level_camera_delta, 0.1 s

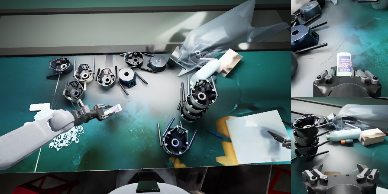R 574 617 126, -40 58 71, 87 0 49, 90. L -197 810 266, 58 71 40, 44 15 -89, 37. Camera 867, 0 92 40, 100 0 0

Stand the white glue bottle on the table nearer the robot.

L520492489523529515463
